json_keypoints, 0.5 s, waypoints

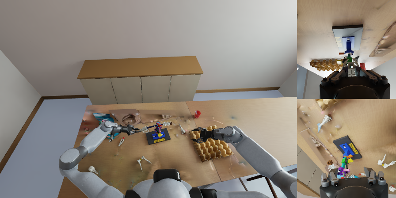R 420 -267 319, 37 58 -73, -93 30 -23, 68. L 548 130 186, 16 -85 -51, 98 18 0, 16. Camera -54 53 1290, 66 -1 -75, -4 -100 -2
{"right": {"points": [375.7, -336.6, 406.8, 460.4, -280.3, 329.4, 378.9, -254.2, 309.1]}, "left": {"points": [529.1, 231.2, 247.0, 565.8, 133.1, 185.7, 530.2, 126.5, 185.7]}}

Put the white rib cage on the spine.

{"right": {"points": [375.4, -336.5, 406.5, 460.5, -280.2, 329.2, 378.2, -253.9, 308.7]}, "left": {"points": [533.0, 200.2, 269.3, 560.4, 106.0, 199.5, 540.7, 102.4, 199.4]}}
